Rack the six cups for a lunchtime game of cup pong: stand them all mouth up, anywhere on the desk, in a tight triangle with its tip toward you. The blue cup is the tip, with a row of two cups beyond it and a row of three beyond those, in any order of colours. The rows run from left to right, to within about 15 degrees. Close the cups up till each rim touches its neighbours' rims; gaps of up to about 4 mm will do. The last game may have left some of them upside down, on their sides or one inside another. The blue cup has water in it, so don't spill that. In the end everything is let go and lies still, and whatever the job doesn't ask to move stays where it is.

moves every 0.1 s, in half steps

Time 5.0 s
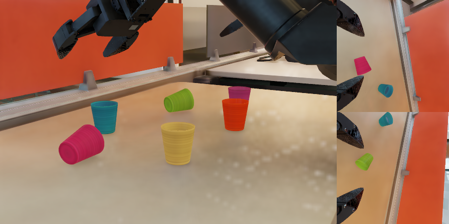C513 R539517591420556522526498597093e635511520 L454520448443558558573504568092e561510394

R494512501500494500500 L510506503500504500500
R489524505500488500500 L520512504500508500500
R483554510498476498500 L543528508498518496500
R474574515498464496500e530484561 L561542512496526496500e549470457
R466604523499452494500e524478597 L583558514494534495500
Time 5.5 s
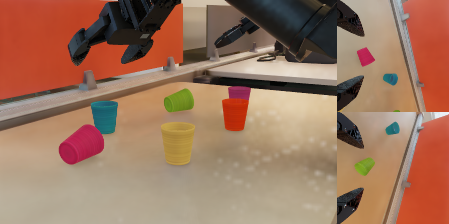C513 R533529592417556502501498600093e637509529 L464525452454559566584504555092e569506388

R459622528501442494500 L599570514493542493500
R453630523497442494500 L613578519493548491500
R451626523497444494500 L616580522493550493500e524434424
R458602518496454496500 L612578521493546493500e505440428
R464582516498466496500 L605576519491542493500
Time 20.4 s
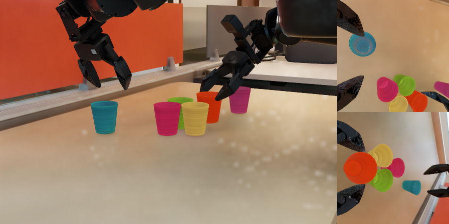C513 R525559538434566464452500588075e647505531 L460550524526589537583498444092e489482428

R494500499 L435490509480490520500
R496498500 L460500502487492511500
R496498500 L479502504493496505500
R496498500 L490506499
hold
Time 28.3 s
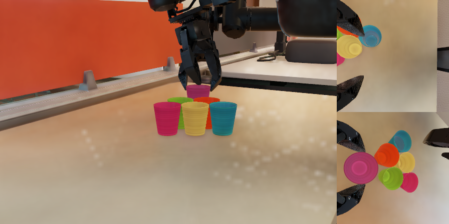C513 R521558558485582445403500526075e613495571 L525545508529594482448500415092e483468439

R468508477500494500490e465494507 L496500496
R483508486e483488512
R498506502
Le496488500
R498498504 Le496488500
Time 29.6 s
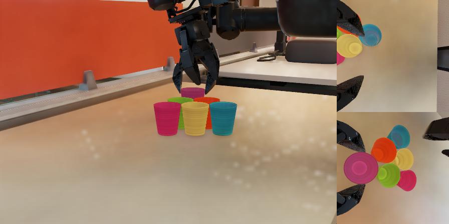C513 R517559555487582445403500523075e608494572 L525545507529594482448500415092e482466439

R503512490
R503518486
R503520486
R503518490
R503516494
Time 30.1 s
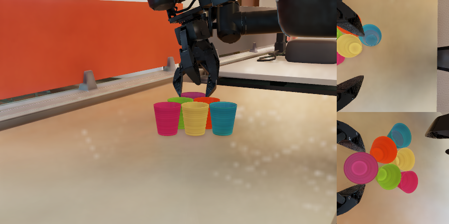C513 R517563553487582445403500523075e608495571 L525545507529594482448500415092e482466439

R502510496500500500514e501494506
R502506496500498500505e501492508
R504502502502498500508
R500498502500500500505
R500492502
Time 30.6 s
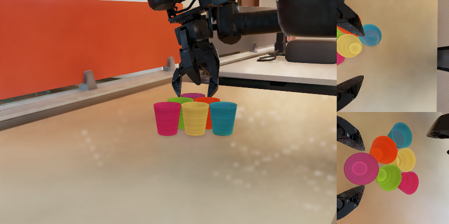C513 R517564553487582445403500523084e609494572 L525545507529594482448500415092e482466439

R500486502
R506468503
R510452503
R524446496
R537446490
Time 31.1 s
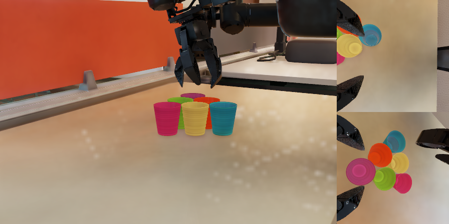C513 R520554552487582445403500523086e613491574 L525545507529594482448500415092e482466439

R550452485502500500507
R556456482502500500507e562464522
R554472479500498500506e558464518
R552486483
R540494484
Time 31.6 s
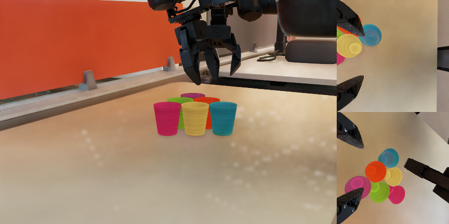C513 R532546548487583445403500523093e626484578 L525545507529594482448500415092e482466439

R527496491
R513498495
R506500499
hold
hold
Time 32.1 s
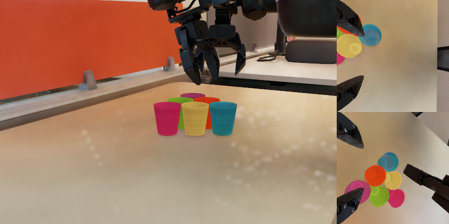C513 R535546547487583445403500523093e629482578 L525545507529594482448500415092e482466439

hold
hold
hold
hold
hold
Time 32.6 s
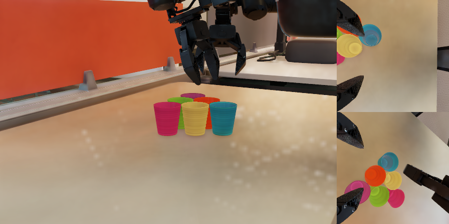C513 R535546547487583445403500523093e629482578 L525545507529594482448500415092e482466439

hold
hold
hold
hold
hold
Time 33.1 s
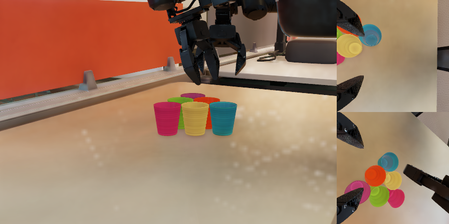C513 R535546547487583445403500523093e629482578 L525545507529594482448500415092e482466439

done
